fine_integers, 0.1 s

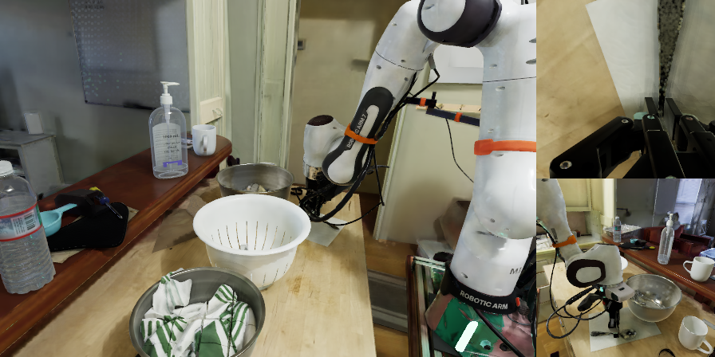R 404 -271 18, 0 -26 -97, 48 85 -23, 15. Camera 221 636 511, 34 -86 -38, -92 -39 5
40405,-27070,1793,7554,29599,-3892,1458

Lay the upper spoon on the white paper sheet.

40475,-26920,1836,7532,29599,-3907,1464
